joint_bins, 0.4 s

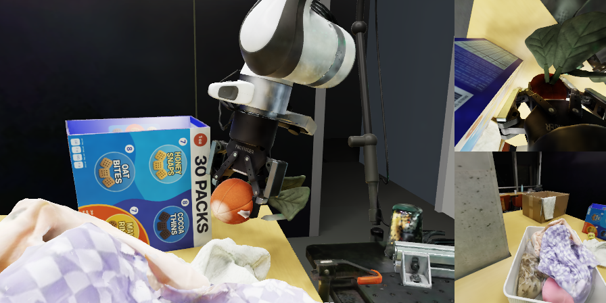R joints -26 16 2 -139 33 165 -101, 482 -217 105, 23 6 -97, -71 69 -13, 75. Camera 538 471 357, -6 -97 -22, -100 6 0

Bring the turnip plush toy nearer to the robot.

110 158 148 138 149 148 98 101
